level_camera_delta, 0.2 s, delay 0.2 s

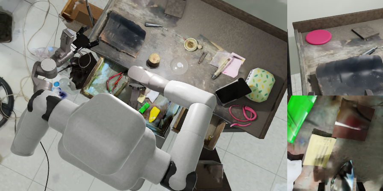R -23 1328 248, 1 100 0, -98 1 22, 44. L -228 1096 457, 66 29 70, 72 2 -69, 70. Camera 1259, 0 99 15, 100 0 0

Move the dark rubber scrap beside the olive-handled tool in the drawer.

R500509501500500500501
